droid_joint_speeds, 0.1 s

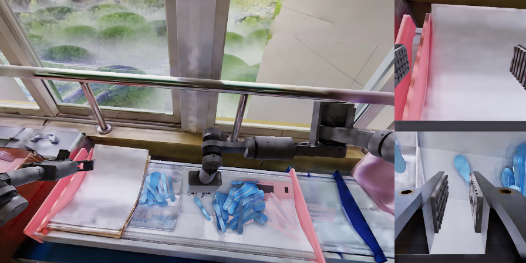R joints -27 95 21 -82 43 84 87, 414 -6 79, 26 8 -96, 8 -100 -6, 19. L joints 90 87 -74 -122 8 73 -37, 480 440 160, 72 1 -69, 0 -100 -1, 81. Torso joints 144. Base. Camera 58 4 747, 72 1 -69, 4 -100 3

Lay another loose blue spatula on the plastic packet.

[-0.03, -0.08, -0.06, -0.17, -0.06, 0.11, 0.21, 0.75, 0.00, 0.00, 0.00, 0.00, 0.00, 0.00, 0.00, 0.00, 0.000, 0.000, 0.000, 0.00]
